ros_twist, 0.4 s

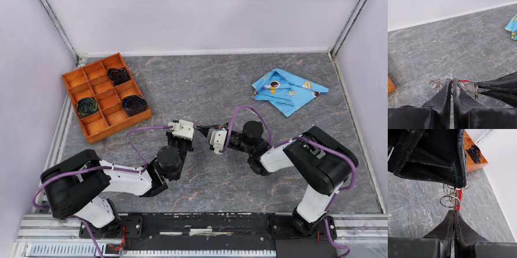R 294 17 136, 33 95 -2, 75 -24 62, 2. L 295 59 163, 97 -23 1, -22 -97 -10, 2. Camera -164 2 955, 49 4 -87, 1 -100 -4

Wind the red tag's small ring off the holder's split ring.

right_twist: {linear: {x: -0.001, y: 0.000, z: -0.001}, angular: {x: 0.05, y: 0.11, z: 0.00}}
right_gripper: {position: 0.000}
left_twist: {linear: {x: 0.001, y: -0.001, z: 0.001}, angular: {x: 0.06, y: -0.06, z: 0.02}}
left_gripper: {position: 0.000}
